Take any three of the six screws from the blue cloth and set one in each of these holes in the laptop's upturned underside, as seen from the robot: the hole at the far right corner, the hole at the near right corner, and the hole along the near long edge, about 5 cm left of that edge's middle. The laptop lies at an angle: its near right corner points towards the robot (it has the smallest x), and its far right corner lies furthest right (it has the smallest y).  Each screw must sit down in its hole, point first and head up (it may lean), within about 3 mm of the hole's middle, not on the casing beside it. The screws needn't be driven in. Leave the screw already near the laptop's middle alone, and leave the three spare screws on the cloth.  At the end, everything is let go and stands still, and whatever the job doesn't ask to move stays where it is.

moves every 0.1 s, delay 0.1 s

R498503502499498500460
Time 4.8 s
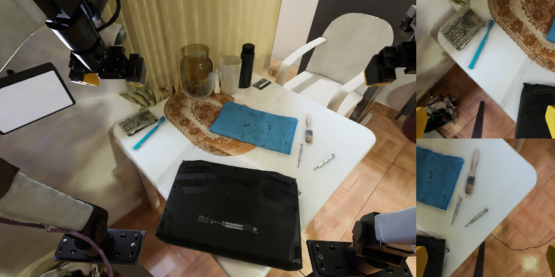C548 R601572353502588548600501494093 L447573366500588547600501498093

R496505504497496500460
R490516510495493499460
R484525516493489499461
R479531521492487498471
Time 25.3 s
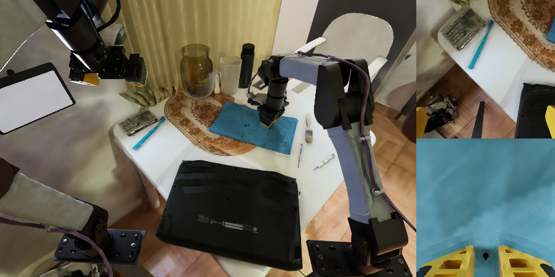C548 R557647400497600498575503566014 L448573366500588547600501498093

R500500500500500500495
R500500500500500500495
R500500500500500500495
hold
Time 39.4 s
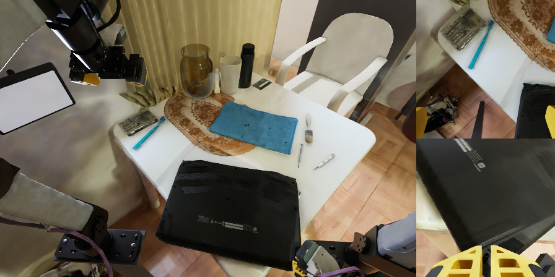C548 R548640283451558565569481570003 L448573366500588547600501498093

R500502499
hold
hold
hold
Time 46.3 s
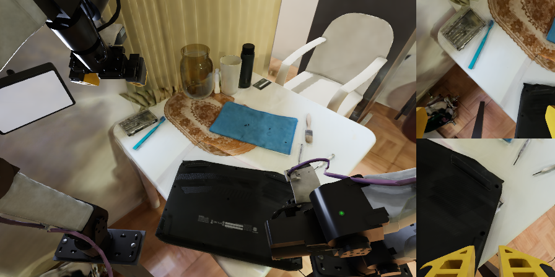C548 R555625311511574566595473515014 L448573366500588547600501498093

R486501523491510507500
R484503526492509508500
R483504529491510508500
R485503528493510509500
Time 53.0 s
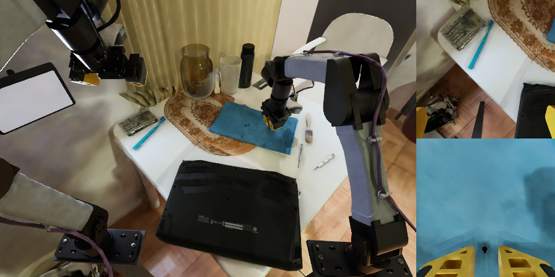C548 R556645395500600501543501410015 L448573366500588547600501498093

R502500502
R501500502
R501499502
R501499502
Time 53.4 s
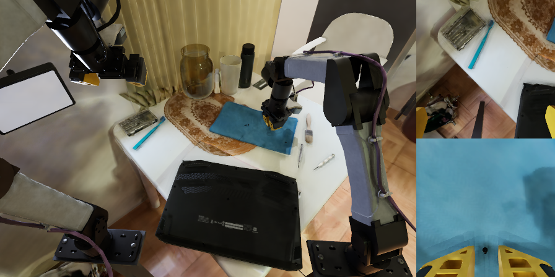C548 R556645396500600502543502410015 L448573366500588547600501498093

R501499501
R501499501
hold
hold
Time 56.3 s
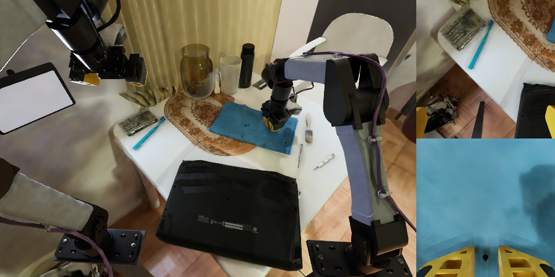C548 R557647396500600502545502411015 L448573366500588547600501498093

hold
R500501501
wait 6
R500500500
hold
hold
hold
R500500500500500500495
R500500500500500500495
R500500499500500500495
R500500498499500500495
R500500498499500500495
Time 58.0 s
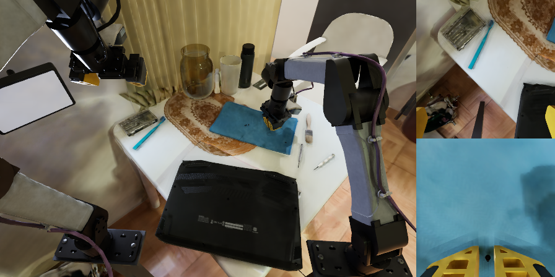C548 R557647396500600503545503411008 L448573366500588547600501498093

hold
hold
hold
R500500498499500500506
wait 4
R500496499
R500491499
R500484499
R500476499
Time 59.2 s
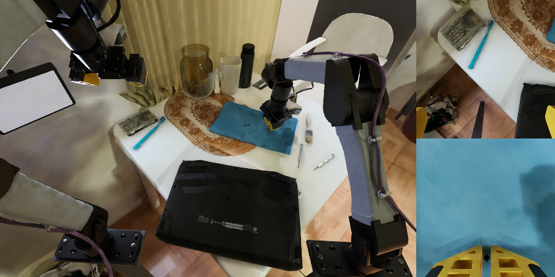C548 R557647396500600502545502411003 L448573366500588547600501498093

R499471501501499499500
R498468500502498498500
R494466491502493495500
R490464482503489491500
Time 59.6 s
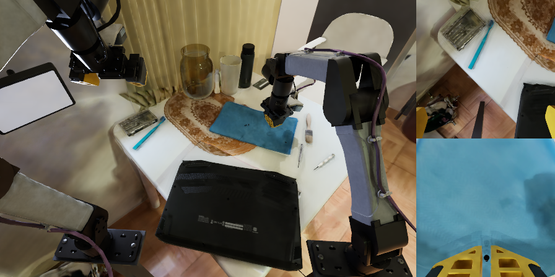C548 R557643395501600500545499411003 L448573366500588547600501498093

R485462473505485489500
R479458466507483488500
R481457467509484489500
R483460470511485489500
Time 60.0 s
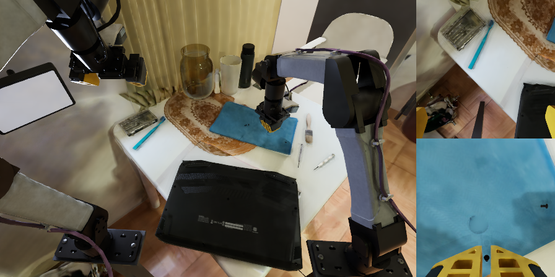C548 R552639385510599498556493417003 L448573366500588547600501498093

R485466471512486489500
R483470471513486490500
R480471473514486491500
R479471474516487493500
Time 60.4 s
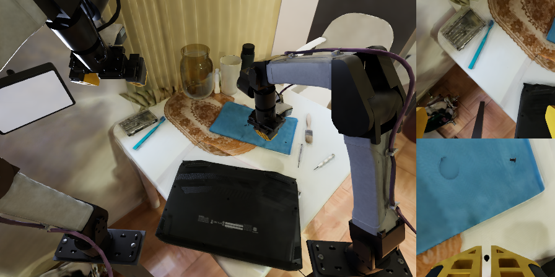C548 R546635371521598502568487428003 L448573366500588547600501498093

R479472475517488493500
R487475487515493496500
R486476487516494497500
R484477484516493497500
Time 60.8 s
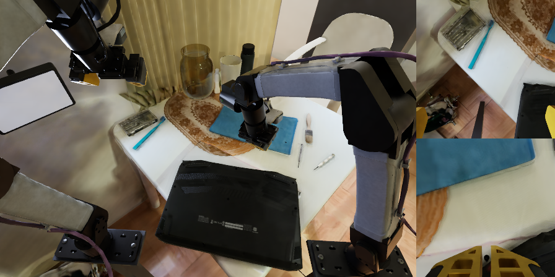C548 R539633360527596511577485438003 L448573366500588547600501498093

R482477475517491496500
R482476484515493499500
R483477484516493500500
R484478482517493500500
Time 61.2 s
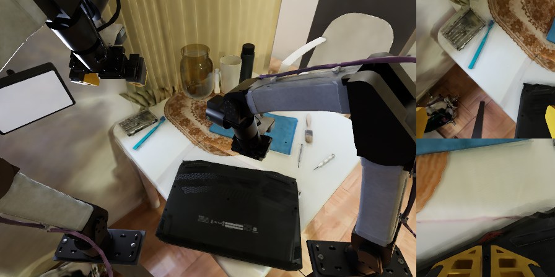C548 R534632351531593520583484446003 L448573366500588547600501498093

R483479474517491499500
R482479482515493501500
R482479484516493502500
R484480482516493502500
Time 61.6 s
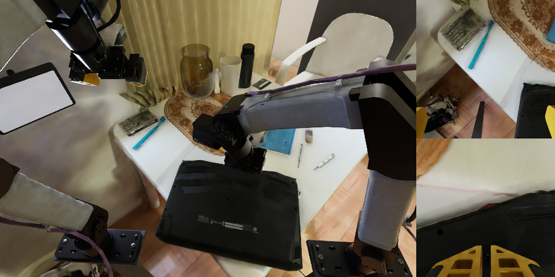C548 R529631341532590530588484454003 L448573366500588547600501498093

R481480474517491501500
R483480481515493503500
R484480481515493504500
R486481479515493503500
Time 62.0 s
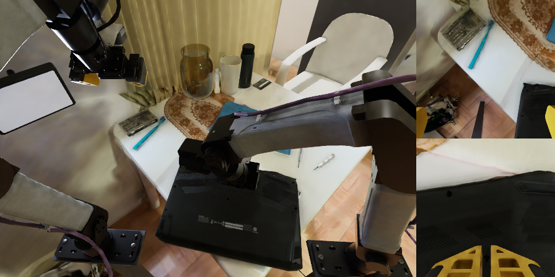C548 R523631332530586541592485463003 L448573366500588547600501498093

R482481473517491503500
R477481467517488504500
R480483468517488503500
R484486471516490502500
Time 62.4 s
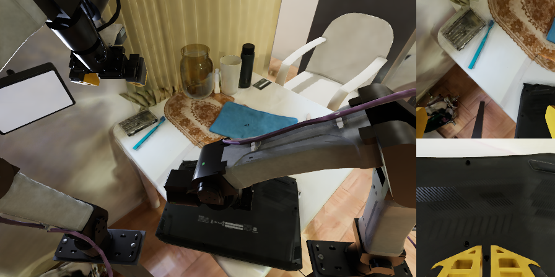C548 R516630321523582553596490474003 L448573366500588547600501498093

R485489471516489502500
R484492470516489501500
R484492473516489501500
R482492472516488503500
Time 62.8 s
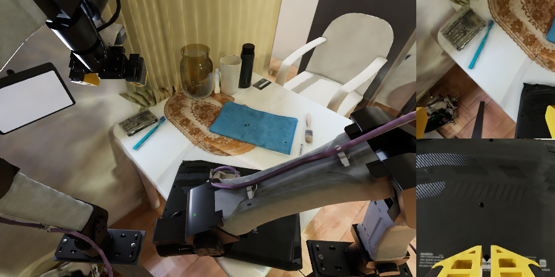C548 R511630310515577562599493485003 L448573366500588547600501498093

R478490472516487505500
R477488475515488506500
R476490477515487507500
R478491480514488508500
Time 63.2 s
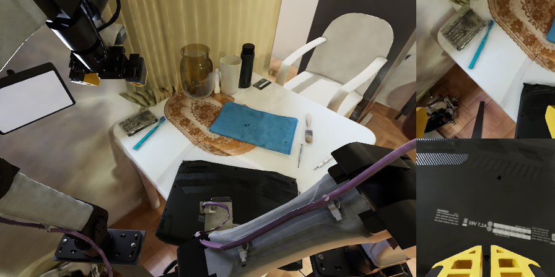C548 R506633298505569573600493500003 L448573366500588547600501498093

R479491481513488509500
R480490485510490509500
R481492488509491510500
R482493491509492510500
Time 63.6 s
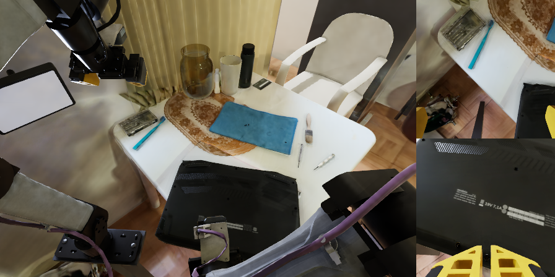C548 R503635292495562578599493511003 L448573366500588547600501498093

R483495491508492509500
R486496492508492508500
R489495494507493507500
R491496496507493506500
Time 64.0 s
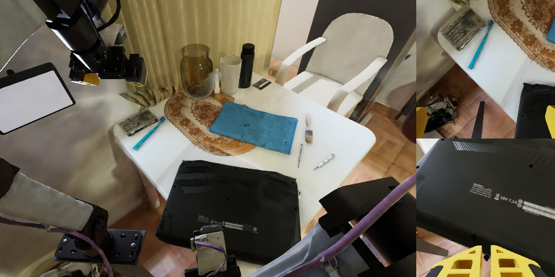C548 R500636289489559580599497516003 L448573366500588547600501498093

R492498497507493506500
R492499497507493505500
R493498497506493504500
R492495497506494504500
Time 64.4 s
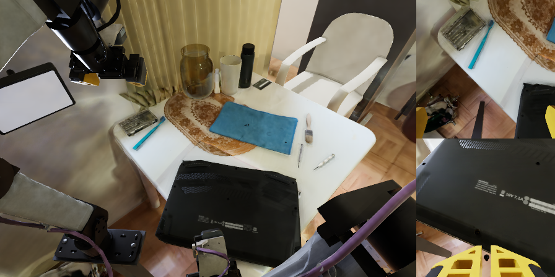C548 R499638288484557581598500520003 L448573366500588547600501498093

R493493498505495504500
R494491499505496504500
R495491499505496503500
R496491499505497502500
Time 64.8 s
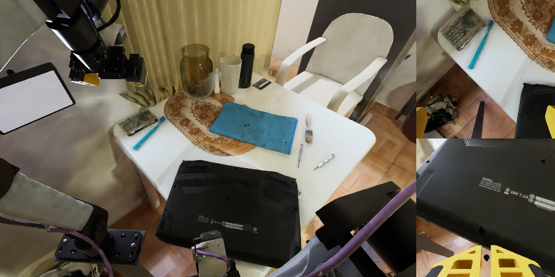C548 R498639288482556581598501522003 L448573366500588547600501498093

R496491499505497502500
R496492499504497502500
R497494500503498502500
R498496501
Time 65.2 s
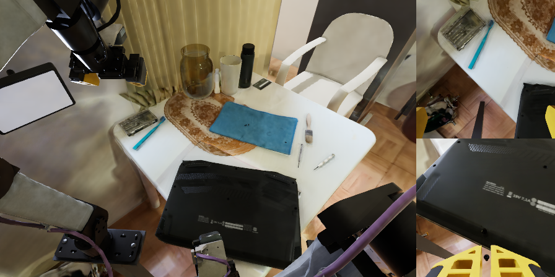C548 R497637288479553582597501524003 L448573366500588547600501498093

R499497501
R500498500
hold
hold
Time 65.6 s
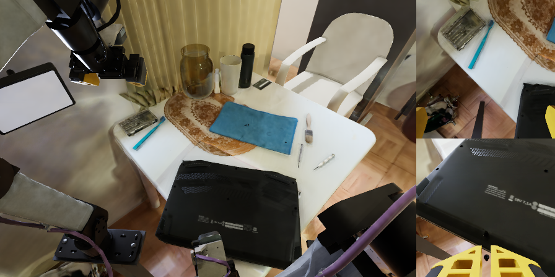C548 R497637288478551583597501525003 L448573366500588547600501498093

R499500503
R498500507
R497500510
R496499511
R495497513
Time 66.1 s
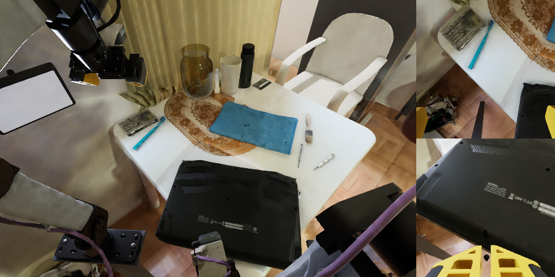C548 R497638288477552583596500526003 L448573366500588547600501498093

R494496513
R494494511498501503500
R494493510498501503500
R495493509498501503500
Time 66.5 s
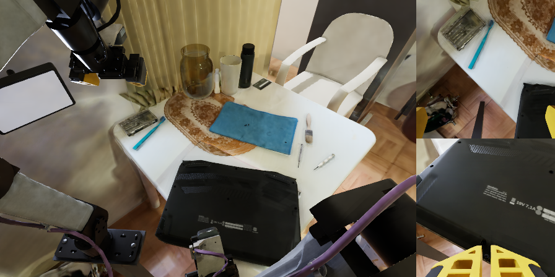C548 R497640291478552583596499526003 L448573366500588547600501498093

R495493509499501503500
R496494508499501503500
R496494507499502503500
R496494507499502504500
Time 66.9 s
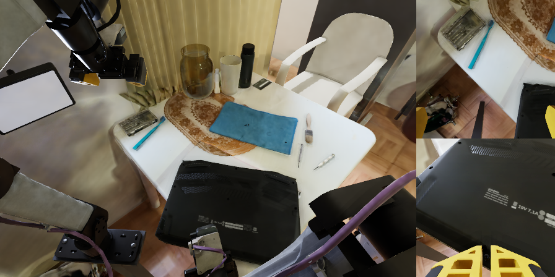C548 R496640293478552582596498527003 L448573366500588547600501498093

R496493506499502504500
R496494506499502504500
R497494505499502503500
R498495505499502503500
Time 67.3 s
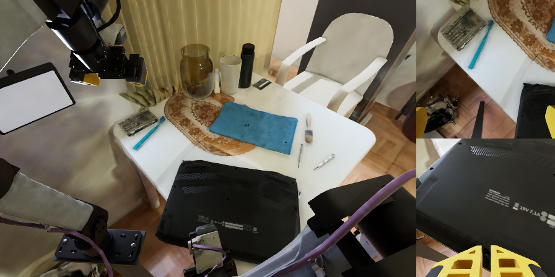C548 R496640293478552582596499527003 L448573366500588547600501498093

R498495505499502503500
R498496505499502503500
R498496505499502503500
R498496505499502503500
R498496505499502502500
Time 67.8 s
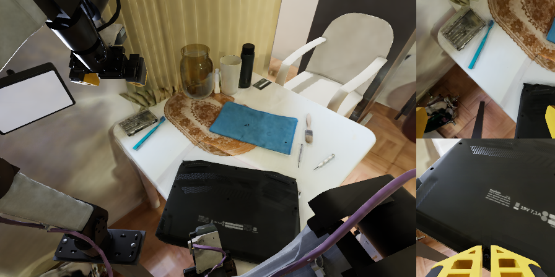C548 R496640293477552582596499527003 L448573366500588547600501498093

R498496505
R498496505
R498496502
R498496500
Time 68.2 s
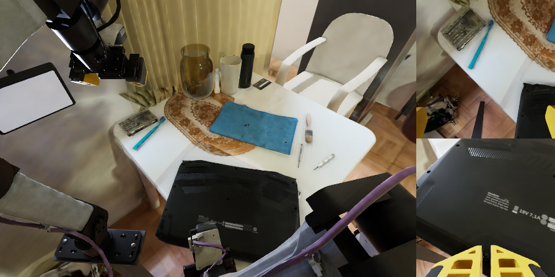C548 R496640294478552583597500525003 L448573366500588547600501498093

R498496499
R499498499
hold
hold
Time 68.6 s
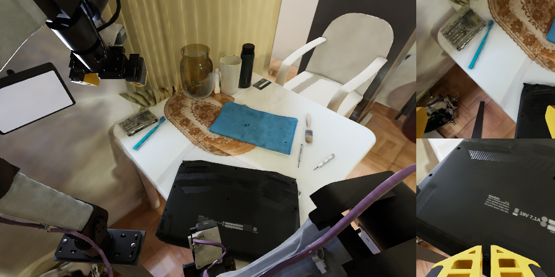C548 R496639294478552583597501525003 L448573366500588547600501498093

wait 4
R500501500
hold
hold
R500502500
R500502501
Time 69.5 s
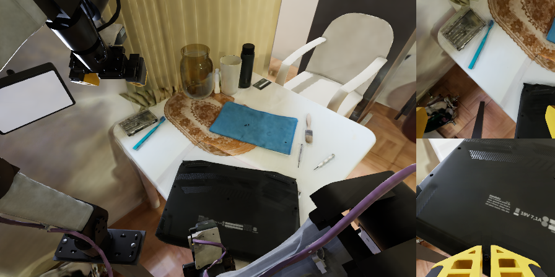C548 R495639294478552582597502525003 L448573366500588547600501498093

R501502501
R501502501
R501502501
R502503501
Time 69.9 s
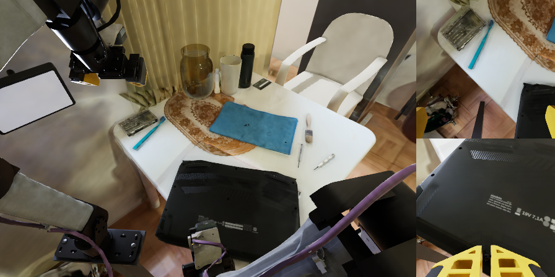C548 R495640294477552582597502525003 L448573366500588547600501498093

R502503501
R502503501
R501503501
R501503500
R501503500
R501503500
R501503500
R500503500
R500503500
R500503500
R500504500
R501504500
R501504500
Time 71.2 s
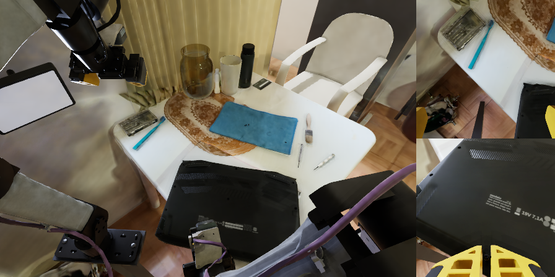C548 R495640294477552582597502525003 L448573366500588547600501498093

R501504500
R501504500
R501504500
R501503500
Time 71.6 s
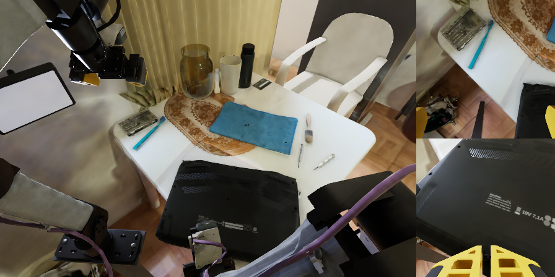C548 R495641294478552582597502525003 L448573366500588547600501498093

hold
hold
hold
hold
R500500499500500500514
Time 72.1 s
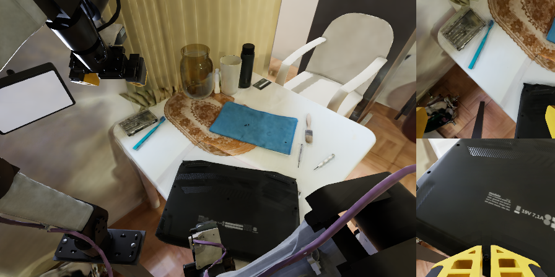C548 R495641295478552582597502525003 L448573366500588547600501498093

R500500500500500500507
hold
hold
hold
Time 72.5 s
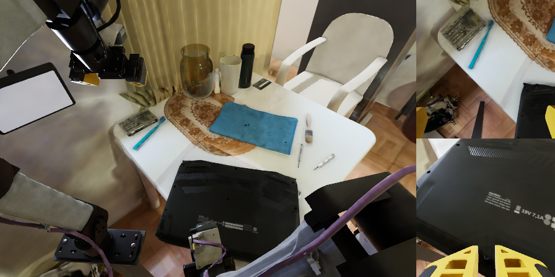C548 R495641295478552582597502525009 L448573366500588547600501498093

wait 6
R500494500
R500487500
R501482503499499495500
R502476506498499490500
R505471514495499484506
R506466519493499481506
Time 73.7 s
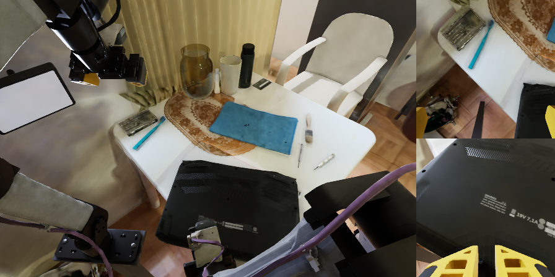C548 R496640296481553583597495526010 L448573366500588547600501498093

R510466526491498478500
R512468528490496476500
R515472530488494475500
R516475531486493475500
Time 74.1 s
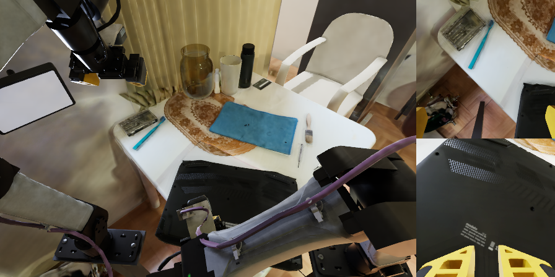C548 R499634306494561579594476525015 L448573366500588547600501498093

R516477533485491477500
R514478534484490479500
R508480521487491486500
R507481521487490487500
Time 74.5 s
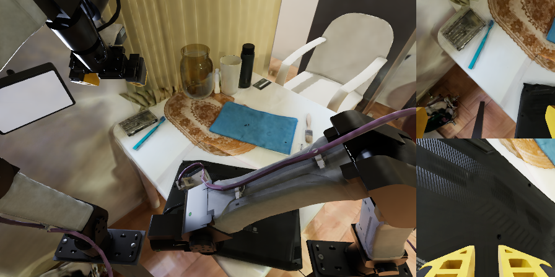C548 R505632319508570571584457532015 L448573366500588547600501498093

R507481524485489488500
R505481519487491491500
R507479526487491492500
R506480527485489492500
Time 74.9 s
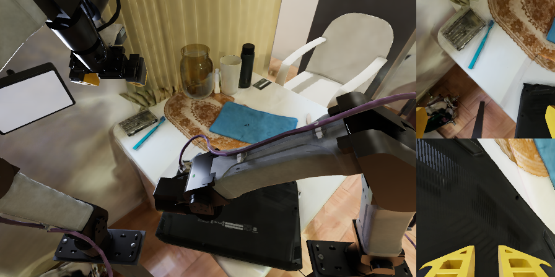C548 R510631328516576563575449543015 L448573366500588547600501498093

R504481522487490494500
R506481528486490495500
R507483529485488494500
R504484525486488496500
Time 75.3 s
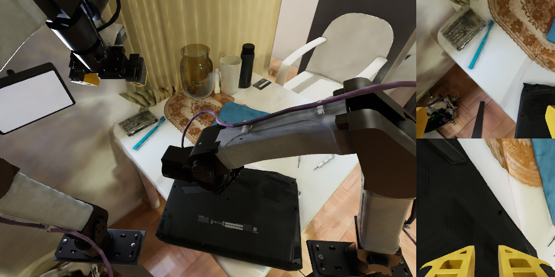C548 R513630337520582554566448554015 L448573366500588547600501498093

R505486529485487496500
R505490529484486496500
R504492527485487496500
R506497530484486496500
